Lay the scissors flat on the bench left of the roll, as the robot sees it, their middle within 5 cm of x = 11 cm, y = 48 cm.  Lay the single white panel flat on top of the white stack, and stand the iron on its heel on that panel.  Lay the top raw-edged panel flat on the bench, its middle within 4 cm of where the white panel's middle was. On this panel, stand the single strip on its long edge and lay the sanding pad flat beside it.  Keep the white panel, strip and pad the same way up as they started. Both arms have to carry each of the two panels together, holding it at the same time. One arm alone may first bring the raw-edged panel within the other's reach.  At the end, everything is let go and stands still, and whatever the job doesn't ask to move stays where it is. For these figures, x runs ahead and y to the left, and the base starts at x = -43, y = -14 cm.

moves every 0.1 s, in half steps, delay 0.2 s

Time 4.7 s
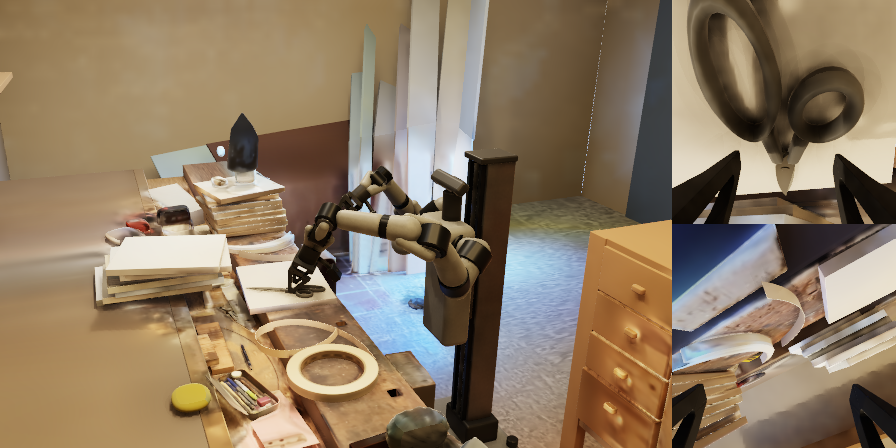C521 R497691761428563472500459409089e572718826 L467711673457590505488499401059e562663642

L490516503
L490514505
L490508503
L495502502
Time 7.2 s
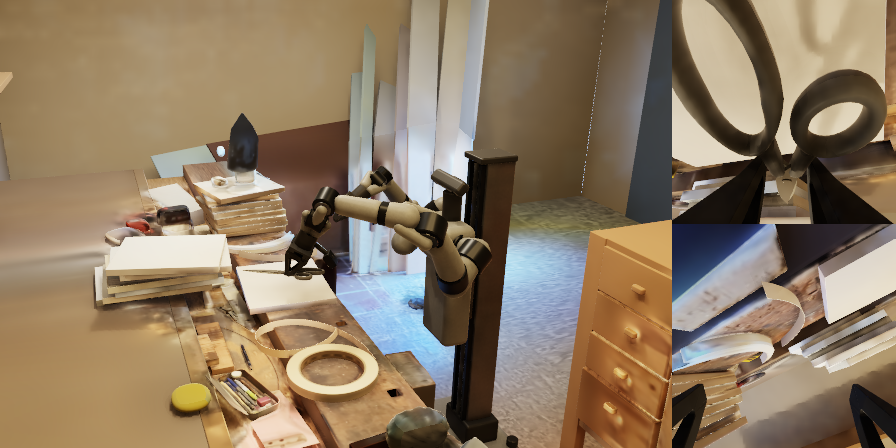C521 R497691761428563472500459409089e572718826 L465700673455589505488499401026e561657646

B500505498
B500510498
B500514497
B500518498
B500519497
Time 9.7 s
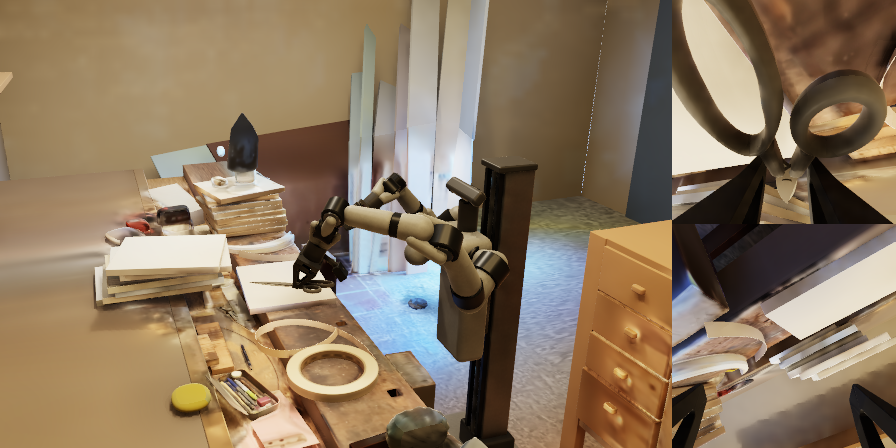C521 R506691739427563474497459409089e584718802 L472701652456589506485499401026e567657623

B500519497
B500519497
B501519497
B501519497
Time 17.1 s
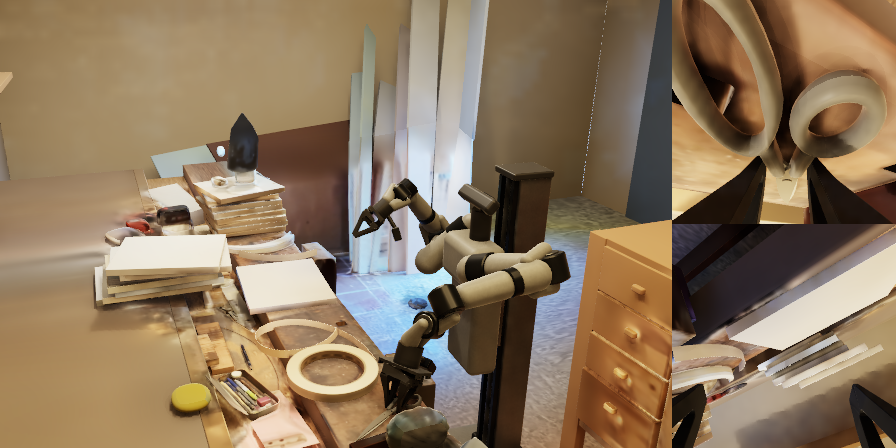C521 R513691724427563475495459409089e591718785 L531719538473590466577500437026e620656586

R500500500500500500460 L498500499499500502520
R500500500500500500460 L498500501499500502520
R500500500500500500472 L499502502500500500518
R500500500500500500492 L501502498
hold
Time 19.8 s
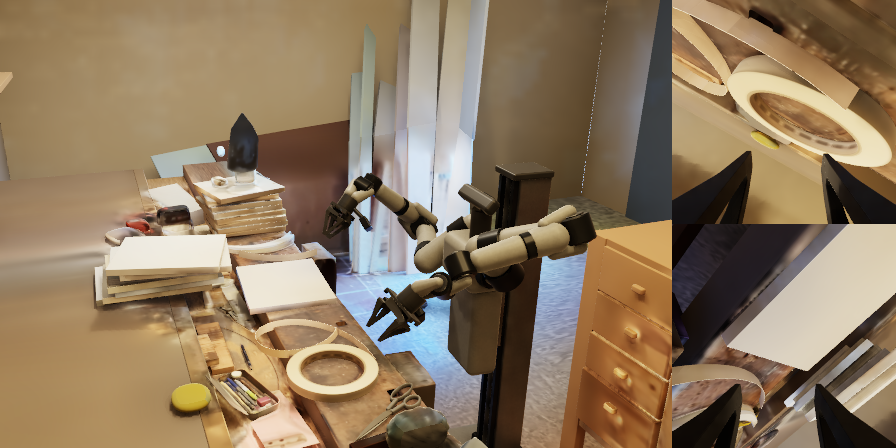C521 R489693729446577466475447419045e575706788 L521700590426567490551546428044e639641604

R474504503495504490500 L475496576522512509500e496532470
R475504501494504492500 L472494579521512508500
R477506500494502492500 L474494576521510506500
R475506501495502490500 L476502574521510500500
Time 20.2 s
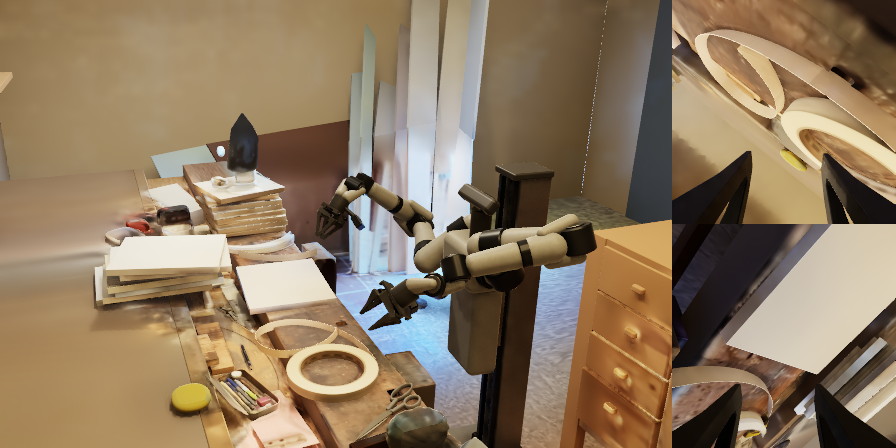C521 R484695731450580465468446422045e571703788 L515699607422561508541561433044e637646598

R475506501495502490500 L474502574521510498500
R475506499495502490500 L472502575521510500500
R478508498495502490500 L472506573522510496500
R477508500495502490500 L472506575521510492500
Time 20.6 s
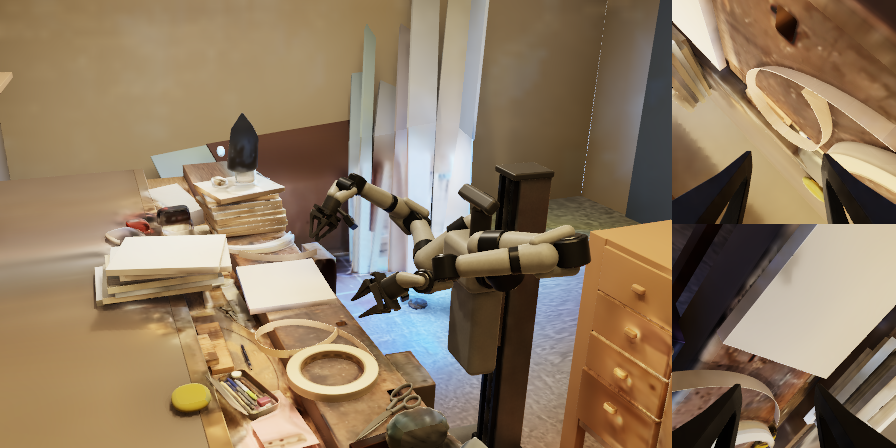C521 R480697731455582464464446424045e569701787 L511699620422559520537569438044e632651593

R475508499495502490500 L469504570521508492500
R475508499497504491500 L466506567519506491500
R477508500497504491500 L466508567518506489500
R477510500497502491500 L467506569518508489500e432546482
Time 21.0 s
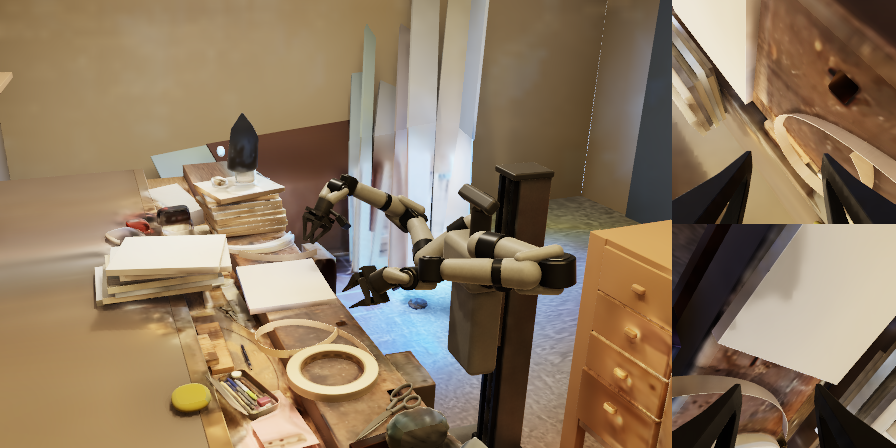C521 R475700732460584463458448426045e565698786 L505700634427561533538575446044e622661586

R477512501497504489500 L466506567517506486500e428540491
R480510498497502491500 L464494565512506489500
R482506497498502493500 L468488557511506493500
R486504498497502495500 L478502539509504492500
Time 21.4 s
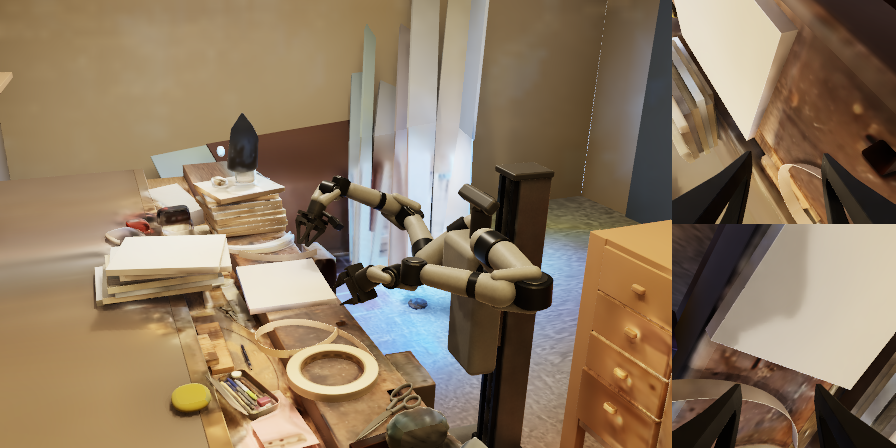C521 R471703733466586462452450428045e562695785 L498702647435563542543577452044e609670582

R488504497497500495500 L481504530507502492500
R488504499 L484504527505500491500e467504507
R490502499499502498500 L487504523504500493500e472498509
R492500498 L488496519501500496500
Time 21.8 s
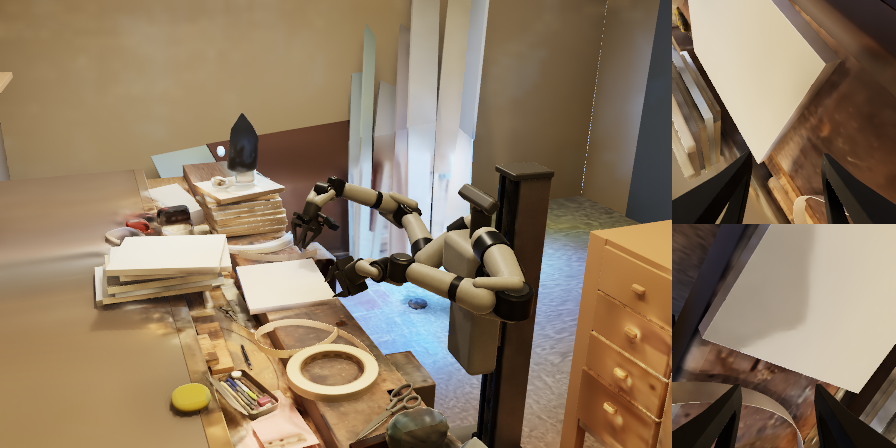C521 R469704733469587462450451429045e560694785 L494704654440565546547576455044e600675582

R494502498499500498500 L490496514501500496500
R494502498 L492502514504500495500
R494502498499502498500 L492502512504500495500
R494500498 L492502512
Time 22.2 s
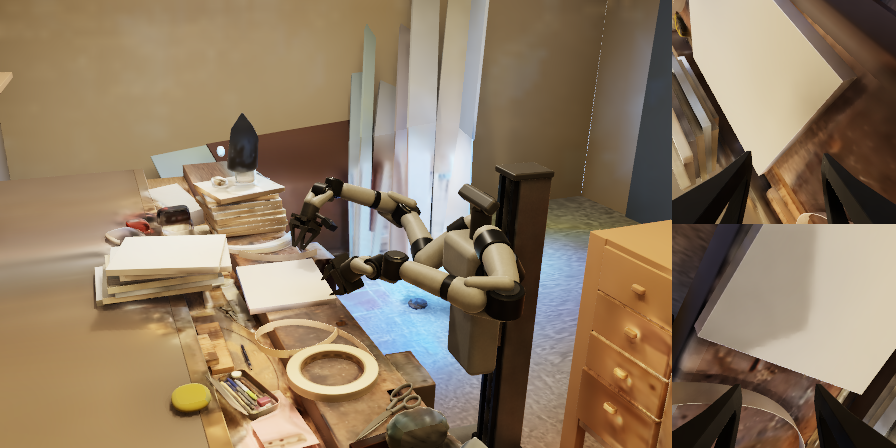C521 R468705733470587462449452429045e559693784 L492703658442566548549575456044e595676583

R494500498 L493502510502500494500
R494500498 L496502505e492490506
R496500499 Le499488504
L498496501
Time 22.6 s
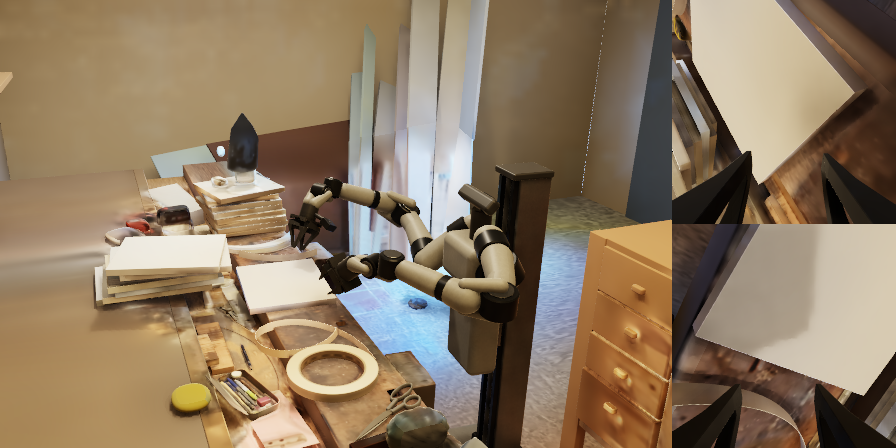C521 R467705733470588462448452429045e559692784 L491704659444567548551574456044e593676584

L498494501
L498496501
hold
hold
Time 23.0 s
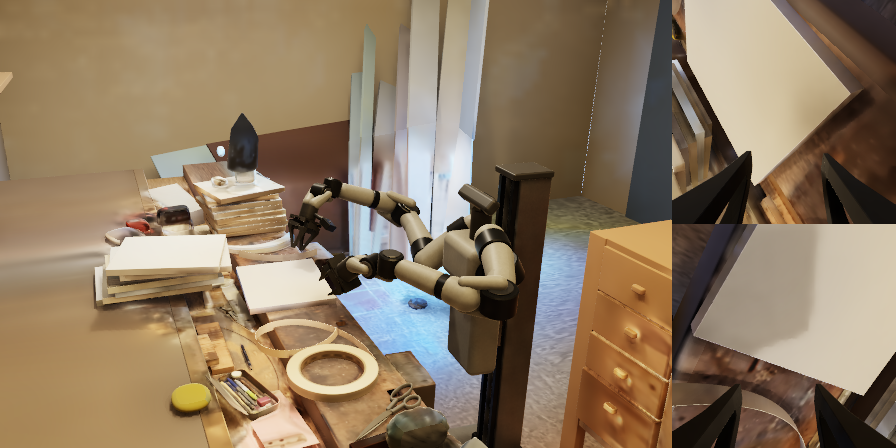C521 R467705733470587462448452429045e559692784 L491704659444567548551574456044e593675584

hold
R500518500499500498500 L497520503
R499534502 L494536507501500502500
R501542504 L494542507
R503528503 L497528503
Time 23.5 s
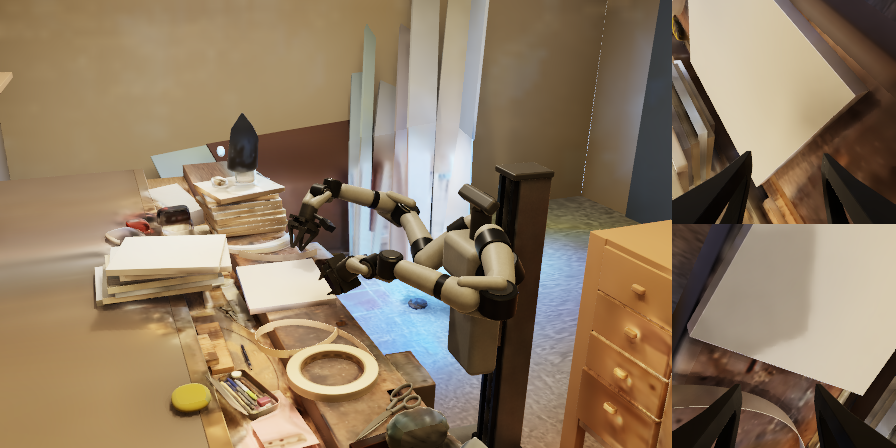C521 R467707732470587460448450431045e559693784 L491706660443566549550575456044e593676584

R506522495 L496516507
R507522492 L495516511
R507524492 L496518513
R506520495 L495516509
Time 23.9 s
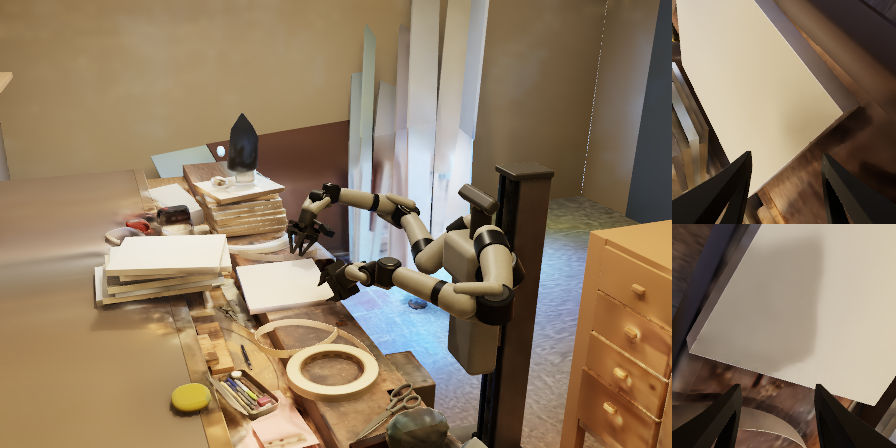C521 R467712731471587460448451430045e559694784 L490711662443566549550575457044e591679584

R502512499 L496512505
R506508495 L496508505
R507504492 L495506509e492492506
R508502486 L494504513e489492507
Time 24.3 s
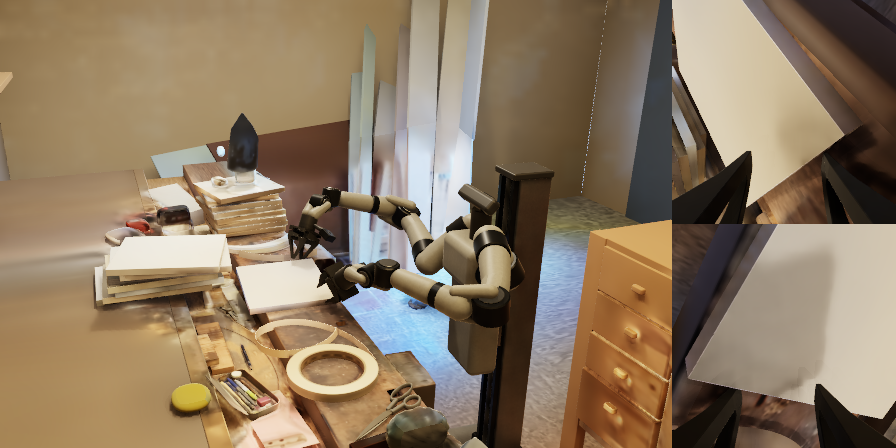C521 R467714731471587461447451430045e560695785 L489712664443566549550575457044e589680585

R509502484 L497498516
R508504486 L500496515
R508502488 L502496513
R508502488 L504498514
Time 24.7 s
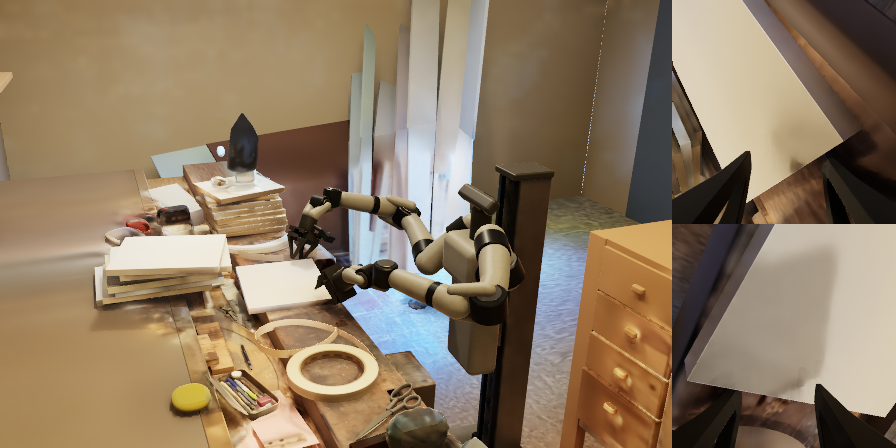C521 R467714731470588462446452431045e560695785 L488713663442567547552575458045e588679586

R508502486 L504498514
R508502486 L504496514
R508502488 L504496514
R510502488 L504498514
R508502488 L504498514
R508502486 L504498514
R508502486 L504498514
R508502488 L504496514
R508502488 L504498514
R508502488 L505498512
R521502494 L513498519
R532502499 L522498523
R544504507501498498500 L538496532500506500500
R549502512 L545496538502510501500
R536502506 L533496531502508501500
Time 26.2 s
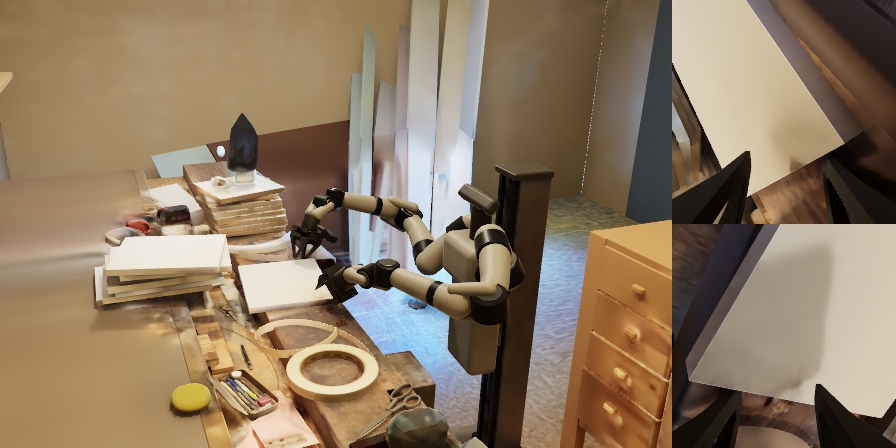C521 R471714732469587462446451431045e563698786 L490713664442567546552574458046e589679585

R530502503499498498500 L527496527502506501500
R534502504 L529496527502506501500
R534502504501498498500 L531496528502506501500e509474505
R527502500 L526496526504506501500e508472507
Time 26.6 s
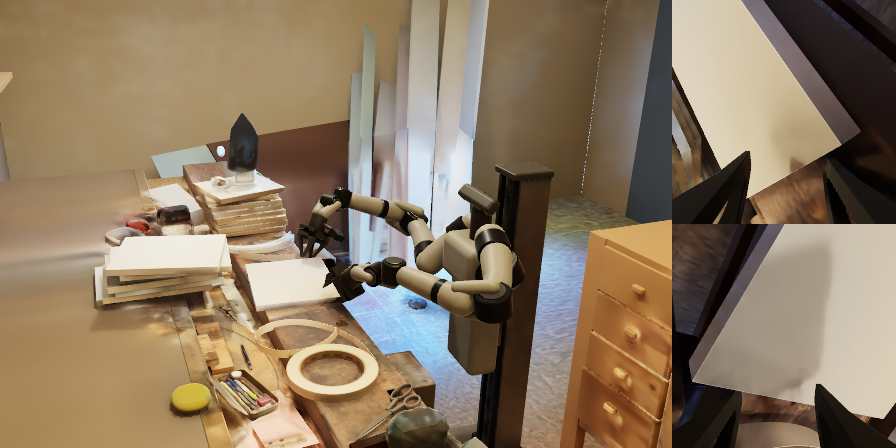C521 R476714735469587462445451432045e568702787 L495714667443567547552574456046e591677585

R524502497 L520494523502506501500
R524502497500498500500 L517492520504506501500
R523502499e512522502 L520494523504506501500
R523502499 L522496525502506501500
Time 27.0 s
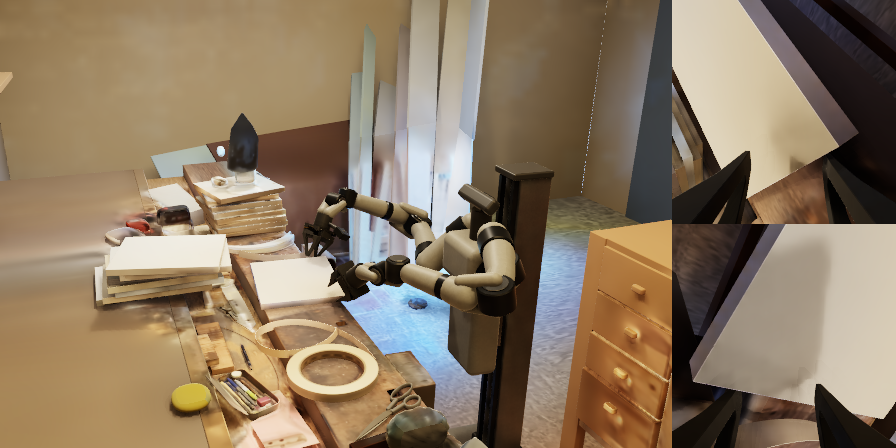C521 R480715737469587462445451433045e571706788 L498714669443567547551574456046e593673586

R521498500 L524496526502506501500e504476507
R518500497 L522496525502506501500e505472510
R512500493 L515494519502506499500
R509500490 L507494517504506501500
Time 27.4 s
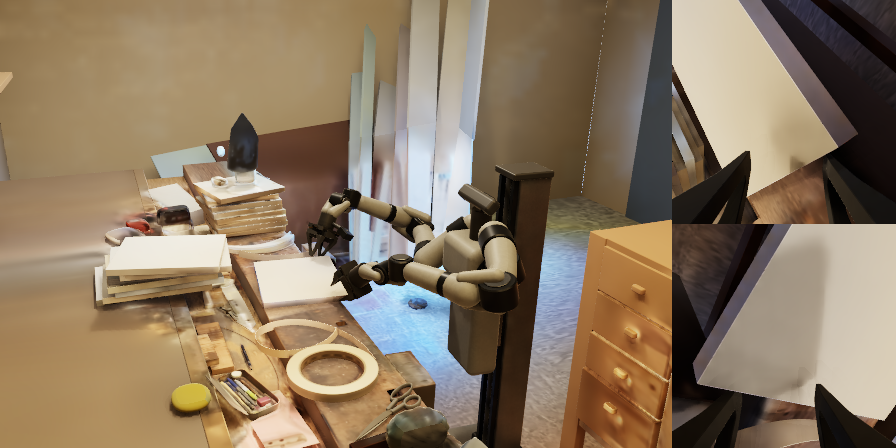C521 R482715738469587462444451433045e573708788 L500714670443567547551574455046e594671586

R509500490 L507496517504506501500
R509500490 L508496515
R509500490 L508494515
R509500490 L507496517
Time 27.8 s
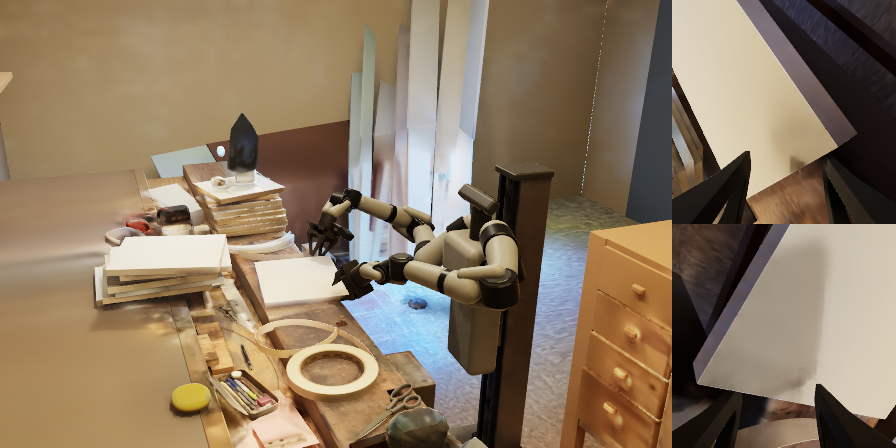C521 R482715738469587462444451433045e573708788 L500714670443567547551574456046e595669587

R509500490 L507496517
R509502490 L507496517
R509502490 L507496517
R509500490 L508496515
R509500490 L507496517
R509500490 L507496517
R509500490 L508494515
R510488516501498498500 L518486497504506501500
R513476541 L527480481504506501500
R520442546496500505500 L538464491499506502500
R526416539494502513500 L540456497497504503500
R523422515489498524500 L539484530497512510500e520472510
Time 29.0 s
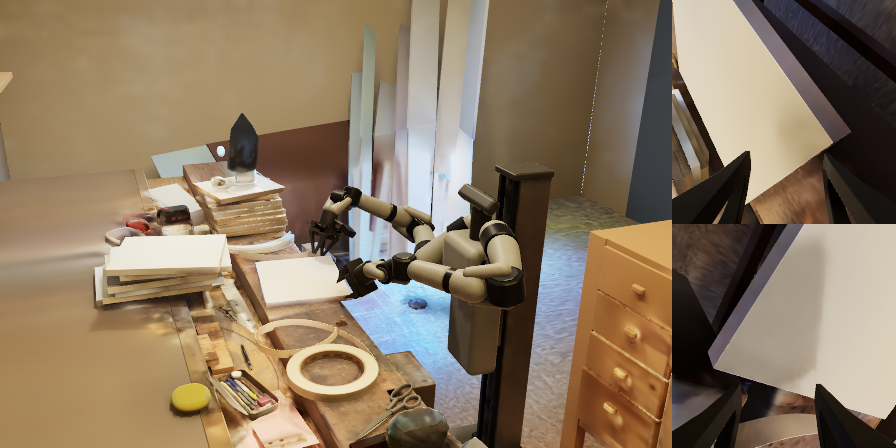C521 R485710742470587461445451433045e574709788 L505710669445566551549575455046e598667586

R511440505485498531500 L529524544495518515500e493490508
R505470504488500519500 L517524534497514510500
R509480497490500520500 L511516533503510511500
R511478491485500529500 L513524539506508516500
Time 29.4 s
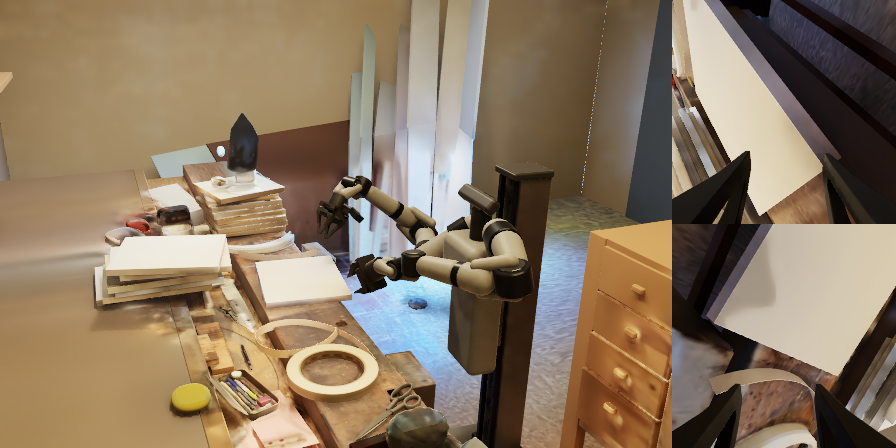C521 R488698744458578454455437436045e577713787 L511710676445563555539577450046e601664587

R517486491478500531500e550542492 L518534543509504517500e479510506
R519502491477502529500e556550487 L514526536513500519500e481506509
R522520488476502526500 L507514527515494521500
R525526485474502526500 L504510522516490522500
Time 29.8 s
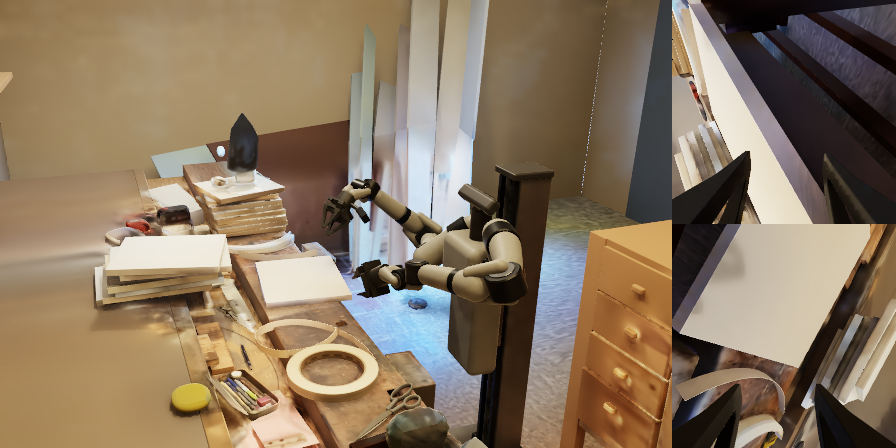C521 R491693739444559442471421446045e584720785 L515716684441552561527585454046e597668588

R527536487471504521500 L511514520522488517500
R528546483470502518500 L506510514524484518500e469528507
R528550483468500516500e555580441 L503506509526482518500e464534510
R528552483468500516500e550580431 L500502506523482520500
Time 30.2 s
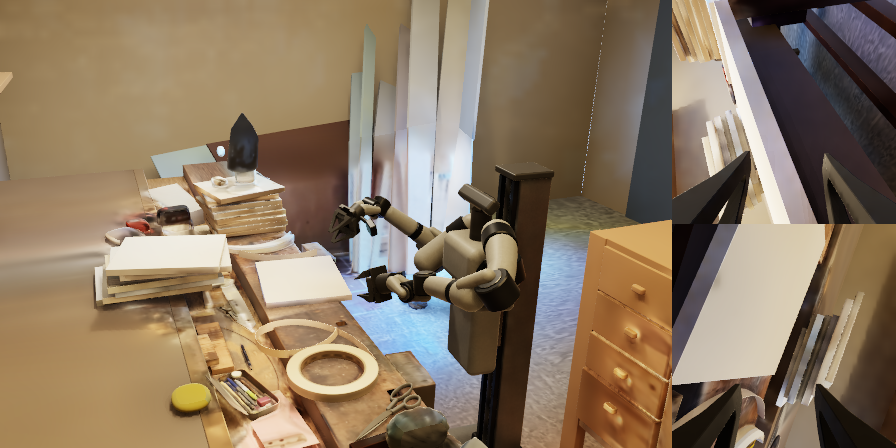C521 R496699734436536432487408464045e596732779 L515718687428533561518594470046e591674589

R525544487471500514500 L496502499522480517500
R522540488476498510500 L501508498519484512500
R518538489480498504500 L499502498517488511500
R510520495489500503500e510534459 L497506495509492505500e499548496
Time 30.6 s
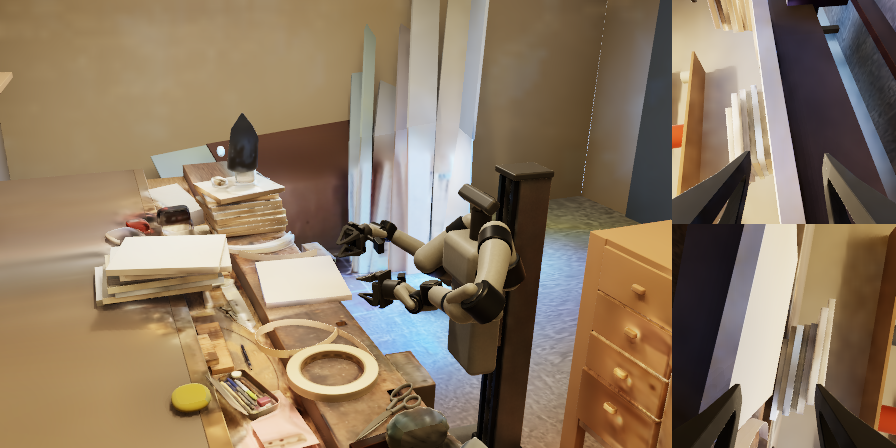C521 R501708730435515425496401484045e605743769 L515717689418514555508599487046e586683590

R509518497493500502500e502534457 L497506495505492504500e504548495
R507518496493500504500 L497506491505492504500
R508522494493500502500 L500504494508492502500
R506518495493500502500 L499500496507494504500
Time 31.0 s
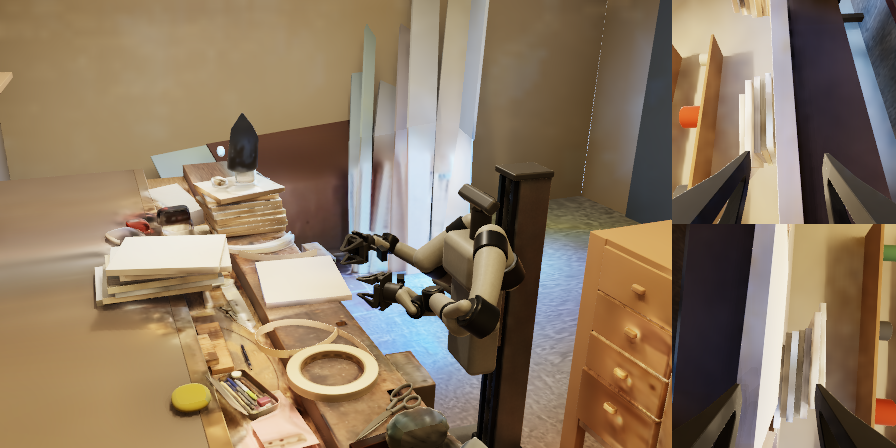C521 R504713729436507423497400492045e608749762 L515718688414507551504600493046e584691590

R506516495495500503500 L501500498507496504500e507542498
R505516497496500501500e498522464 L497500495505494504500e511544497
R507514496494500500500e497524461 L498510493504492499500
R505512497494500500500 L500506494504494501500
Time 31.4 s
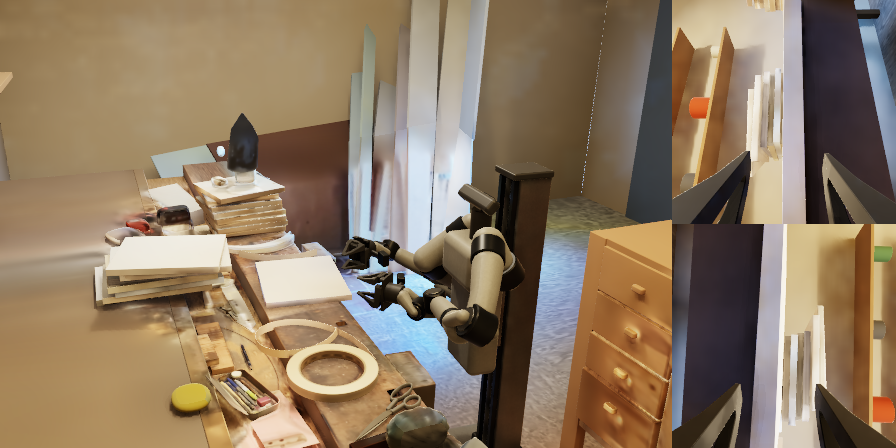C521 R505716727437502423499400498045e609752758 L515717688412500548500600499046e584697590

R503510497
R501508498 L499502496e511520497
R500506500e494508486 L499502496e511518497
R500506500e494508486 L497508495
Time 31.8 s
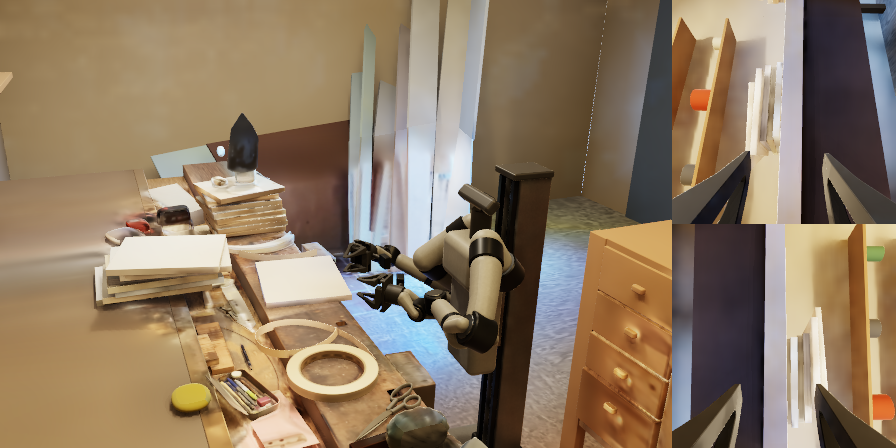C521 R506717727437500422499400501045e609754754 L515716687412498547498600500046e585701590

R498504499
R498504499
hold
hold
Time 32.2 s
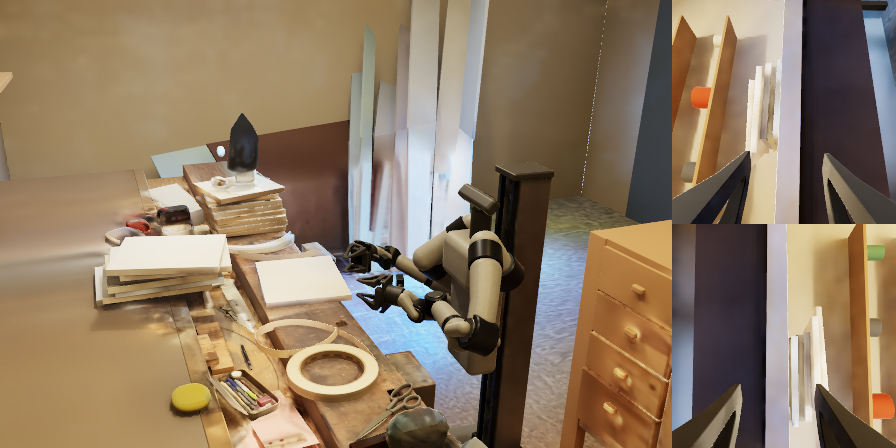C521 R506717727437500422499400501045e608754753 L515717687411499546499600500046e585703590

hold
hold
hold
hold
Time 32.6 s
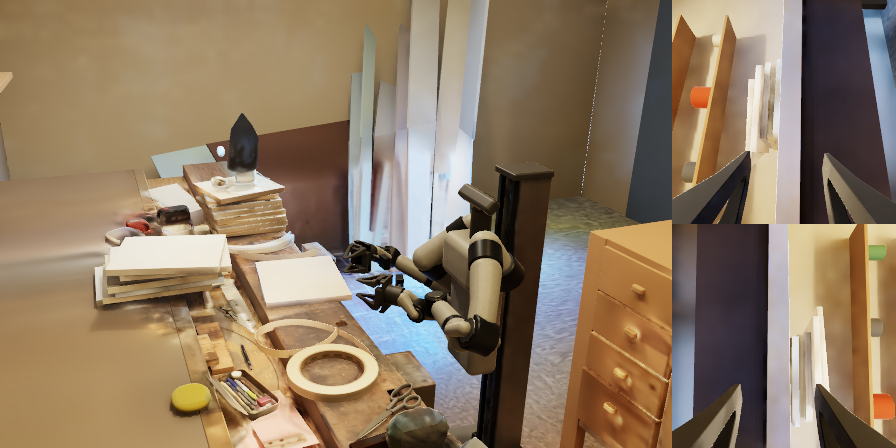C521 R505717727437500422499400500045e607755753 L514717687411499546499600500046e585703590

hold
R481502494500498500500 L481500501500498500500
R466502488499496502500 L464502502500496500500
R470500495 L472504504
R476498497 L478510504501498496500e493526508
R476500497500498500500 L474508503501496498500e495528509
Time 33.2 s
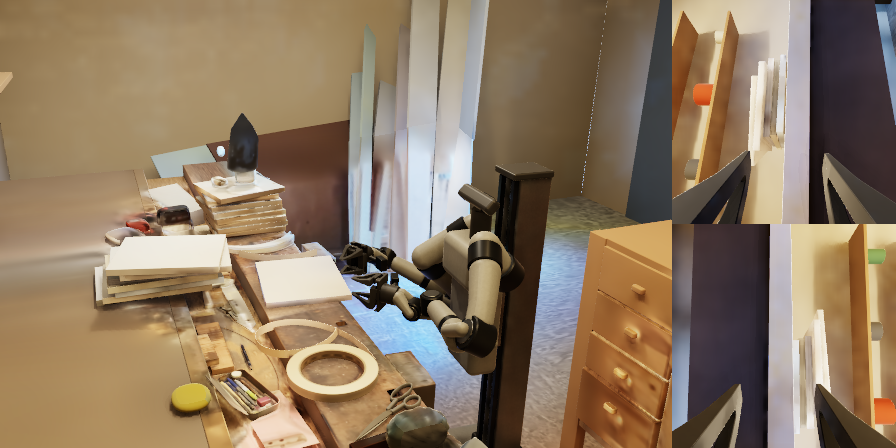C521 R502717725439500421500400500045e604755753 L510716687410498544498600500046e584705591

R473500498 L477506501
R477500499e475504499 L480506503
R487500500e485504494 L487502500
R489502503 L491508503501498498500
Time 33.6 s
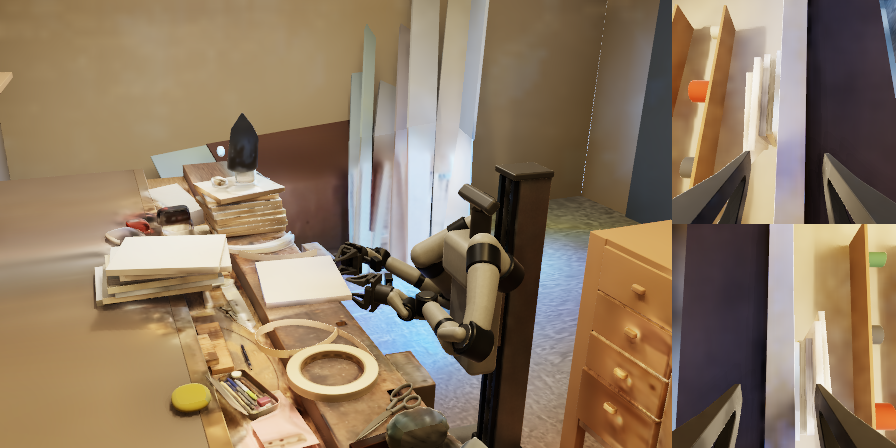C521 R498717723440499420501400500045e599756754 L505716687410498543498600500046e582708593

R484504504501500498500 L489508503
R483504501 L485508502
R483504501 L482506499499496498500
R485504500 L485506500
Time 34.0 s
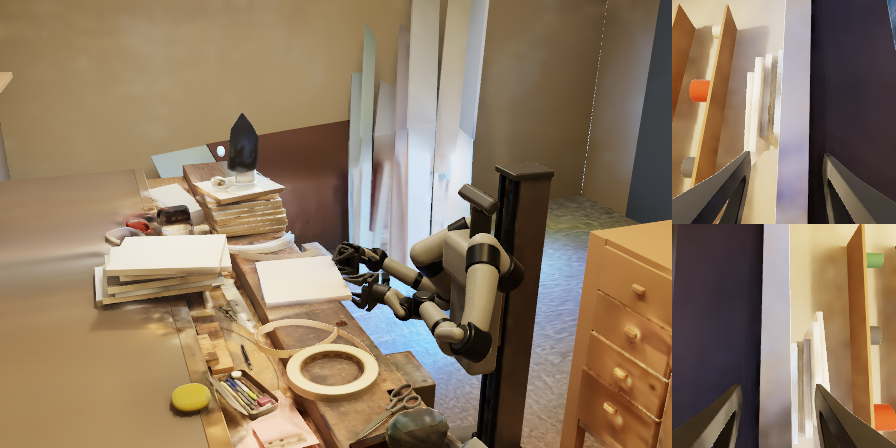C521 R496717723440499420501400501045e597756753 L503716687409498542498600501046e581709593

R491502503 L492504500e501512502
R494504505 L495504496e504512501
R494504505 L499504498
R494504505 L500504500
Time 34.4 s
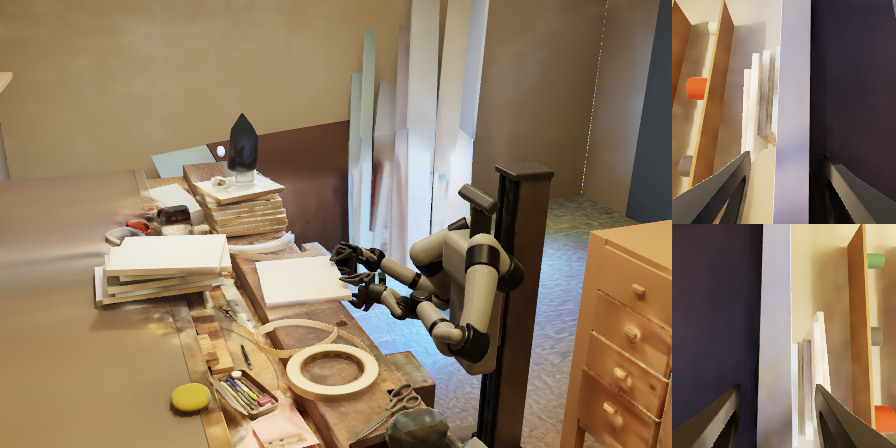C521 R495717722441499419501400500045e596756754 L501717687409499541499600500046e581710594

R494504505
R497502503
hold
hold
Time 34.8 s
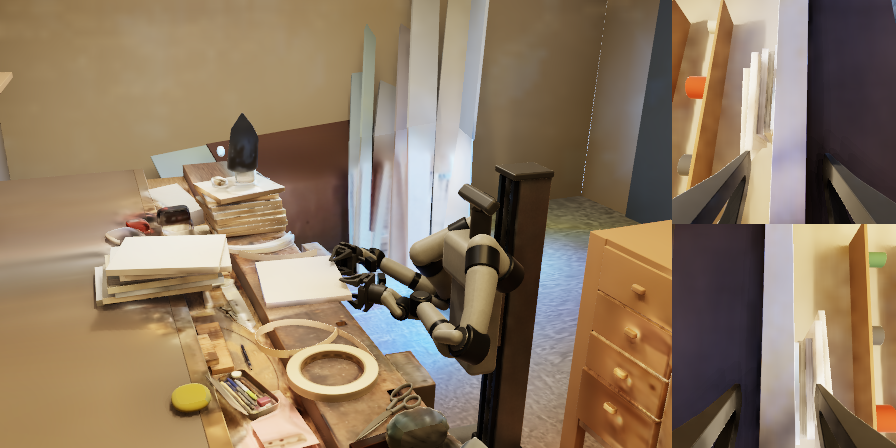C521 R494717722440500420500400500045e595756754 L501717687409499541499600500046e581711594

hold
R499500502500500500460 L500500500500500500460
R499500502500500500460 L500500500500500500460
R502500501500500500471 L501500498500500500470
R502500501500500500483 L500498500500500500483
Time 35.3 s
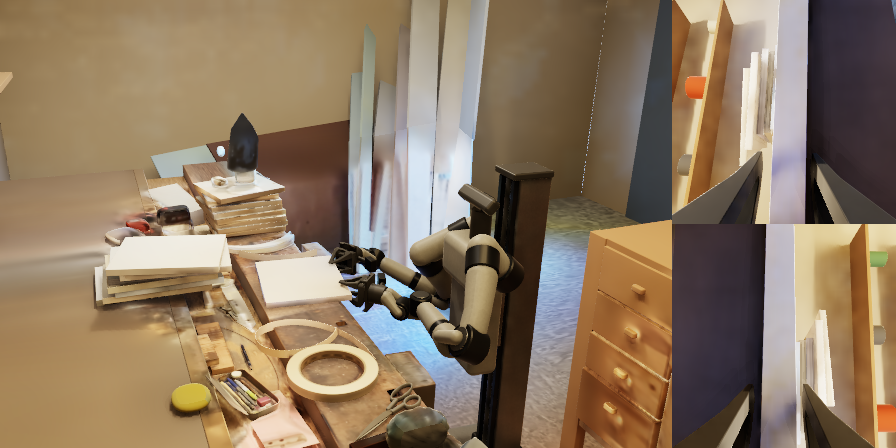C521 R494717722440500420500400500018e595756754 L501717687409500541500600500018e581711594

R500500500500500500483 L500498500500500500483
R500500500500500500483 L500500500500500500483
R501474502 L499474502
R501446504 L499446504
R497416518500504500490 L493414517501506502490
R494396527501508504490 L488392526500508506490
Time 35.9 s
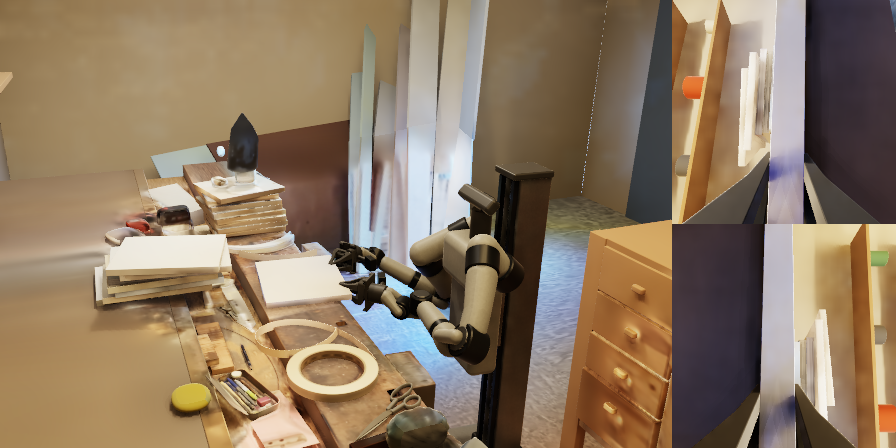C521 R494715723440502420497400500018e594755756 L502715688409502541503600500018e580709594

R493382538500510506490 L481380534500510506490
R491382543500512506490 L481380542500512506490
R477386535500512506490 L465384533500510506490
R461392526501510504490 L453388526500510506490
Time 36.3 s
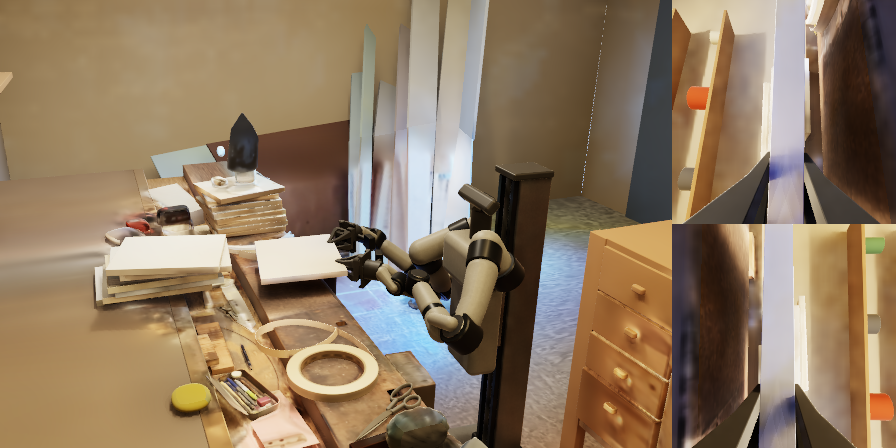C521 R492695730435502424498400499018e588750762 L498695694412502547503600500018e574703596

R449424504501506504490 L441424501500506506490
R441458487500504506490 L438456484500502506490
R435478474e455464526 L435478472
R458480486e472470523 L459482484
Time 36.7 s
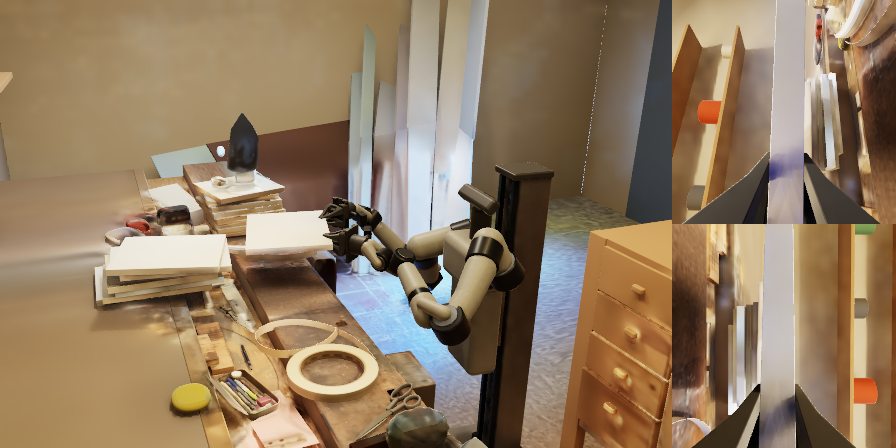C521 R482681731432501427498400500018e578744768 L486681696414502551502600500018e569699598

R461474482500500506490 L460478482502500507490
R447480476 L445482473500500506490e493492502
R436482469 L437484467e491494503
R461476482500500508490 L460476480502500507490
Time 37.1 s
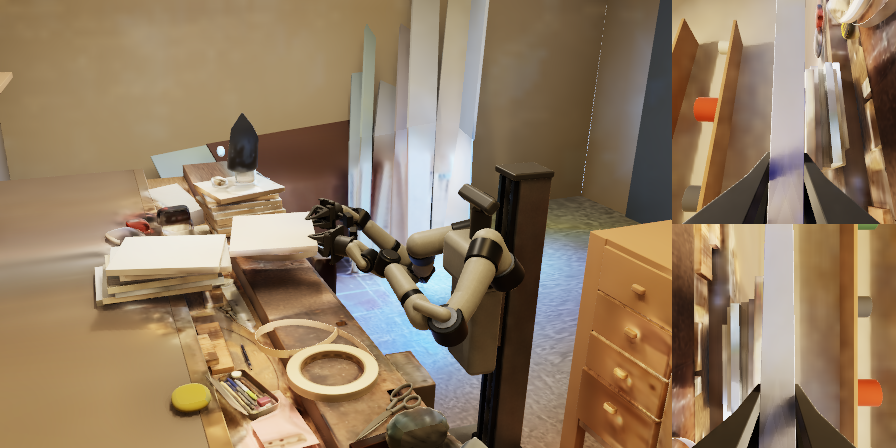C521 R471682726432502427497400500018e571739771 L475682691414503551504600500018e568700599

R461472482500502508490 L459474482502500509490
R447476476500502506490 L445478473502500507490
R436478471 L437480467
R461474482500500508490 L460476480502500507490
